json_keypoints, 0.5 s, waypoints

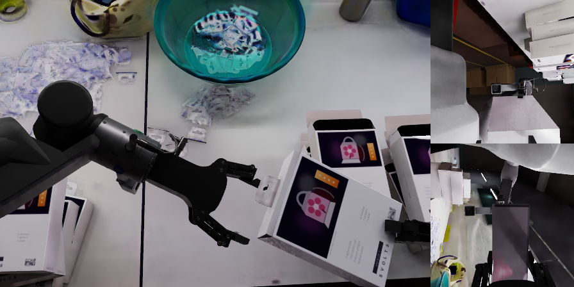R 208 -144 275, 15 95 28, -13 -27 96, 48. L 233 43 310, -40 -87 -29, 91 -42 0, 70. Camera 124 95 803, 38 -3 -92, -5 -100 1
{"right": {"points": [190.5, -258.1, 240.7, 212.3, -135.3, 242.3, 203.8, -153.3, 307.0]}, "left": {"points": [281.0, 147.1, 343.8, 273.8, 23.8, 309.7, 192.3, 61.3, 309.4]}}

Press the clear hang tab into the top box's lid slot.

{"right": {"points": [190.4, -258.0, 240.9, 209.6, -140.8, 262.6, 206.4, -147.6, 287.0]}, "left": {"points": [288.9, 140.6, 346.3, 281.7, 17.2, 312.4, 199.7, 55.2, 311.8]}}
